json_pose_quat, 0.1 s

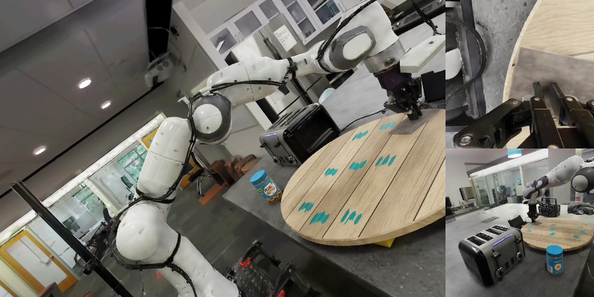R 748 -226 71, 0 5 -100, -100 8 0, 15. Camera 112 -680 432, 27 95 -15, 72 -30 -62
{"arm": {"position": [0.748, -0.226, 0.071], "rotation": [0.019, -0.679, 0.734, 0.020], "gripper": 0.015}}

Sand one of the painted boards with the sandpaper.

{"arm": {"position": [0.738, -0.227, 0.069], "rotation": [0.019, -0.673, 0.740, 0.020], "gripper": 0.014}}
